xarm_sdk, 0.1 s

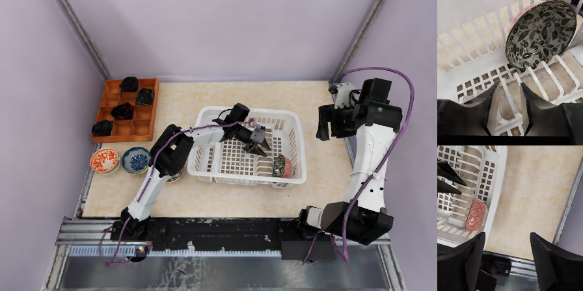R 265 -354 277, 55 15 -82, 19 -98 -4, 66. L 300 -188 77, -42 -87 -26, -88 46 -14, 29. Camera -154 -17 947, 48 3 -87, 0 -100 -3
right.set_servo_cartesian([265.1, -353.8, 277.0, -176.9, -34.9, 9.2])
right.set_gripper_position(650)
left.set_servo_cartesian([300.4, -187.5, 77.0, -152.0, -73.1, -144.6])
left.set_gripper_position(290)

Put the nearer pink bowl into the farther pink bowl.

right.set_servo_cartesian([265.3, -353.6, 277.1, -176.8, -34.8, 9.2])
right.set_gripper_position(658)
left.set_servo_cartesian([300.0, -197.4, 87.2, -143.5, -72.9, -153.7])
left.set_gripper_position(294)
